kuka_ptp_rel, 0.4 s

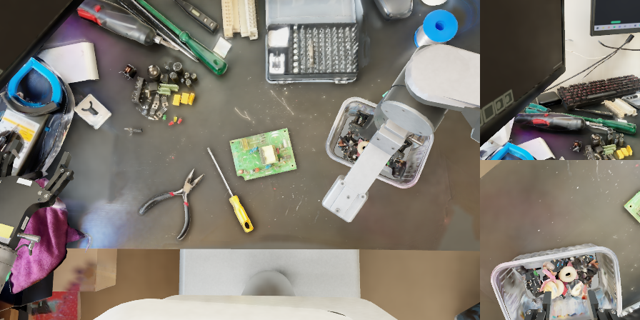R joints 82 54 -103 -121 -10 13 76, 293 -161 90, 0 0 -100, 58 81 -1, 37. L joints 76 26 -29 -126 -35 -17 -19, 261 332 155, 93 -24 -27, -25 -97 -1, 70. Camera 152 -4 855, 15 6 -99, 1 -100 -6

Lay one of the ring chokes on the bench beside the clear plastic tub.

R: PTP_REL {A1 4.29, A2 0.95, A3 -4.62, A4 0.92, A5 -4.87, A6 -25.31, A7 -2.10}
R: GRIP(36.1)
